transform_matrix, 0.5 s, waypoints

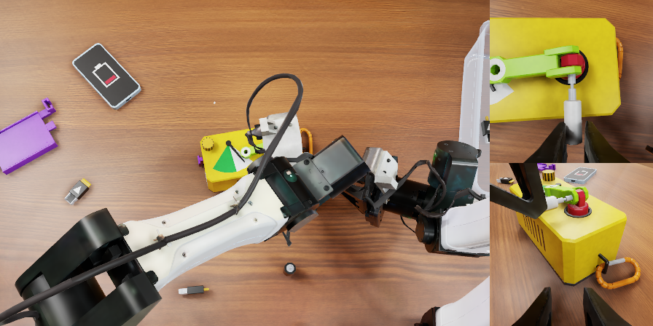R 271 -124 59, 37 89 -27, 92 -39 0, 21. L 271 -39 90, 50 -1 -87, 15 -98 10, 10. Camera 19 35 906, 31 -2 -95, -1 -100 1
right matrix: 0.109 0.921 0.375 0.271 0.247 -0.390 0.887 -0.124 0.963 -0.004 -0.270 0.059; gripper: 0.021
left matrix: 0.856 0.151 0.495 0.271 0.181 -0.983 -0.013 -0.039 0.485 0.101 -0.869 0.090; gripper: 0.010

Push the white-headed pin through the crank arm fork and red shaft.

right matrix: 0.108 0.921 0.375 0.271 0.247 -0.390 0.887 -0.124 0.963 -0.003 -0.270 0.059; gripper: 0.020
left matrix: 0.854 0.159 0.495 0.276 0.192 -0.981 -0.016 -0.039 0.483 0.109 -0.869 0.090; gripper: 0.000
